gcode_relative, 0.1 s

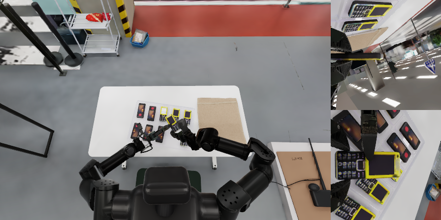R 440 -55 113, 55 37 -75, 55 -83 0, 55. L 462 -15 123, 56 -83 0, -31 -21 93, 13. Camera 66 -10 1243, 42 3 -91, 3 -100 -2

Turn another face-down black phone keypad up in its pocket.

T1 G91 G1 X1.2 Y0.3 Z1.2 A0.1 B-0.5 C0.0 S47.5
T2 G91 G1 X-1.3 Y1.0 Z0.0 A0.0 B0.0 C0.0 S42.5
